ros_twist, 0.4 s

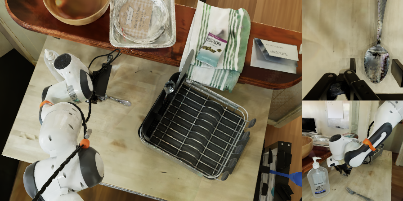R 635 217 20, 1 -27 -96, -100 -3 0, 51. Camera 221 -96 1518, 28 6 -96, 22 -98 0

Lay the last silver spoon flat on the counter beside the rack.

twist: {linear: {x: 0.000, y: 0.001, z: 0.008}, angular: {x: 0.01, y: 0.00, z: 0.00}}
gripper: {position: 0.051}
